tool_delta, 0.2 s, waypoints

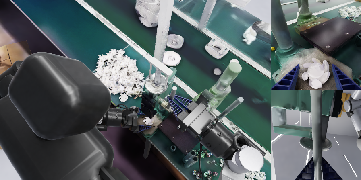R 120 642 313, -67 4 74, -73 13 -67, 14. L 73 1021 366, 96 28 2, 2 1 -100, 63. Camera 1062, 0 88 47, 100 0 0

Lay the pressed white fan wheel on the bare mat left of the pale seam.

R500500500500500500486 L501500502500500500501
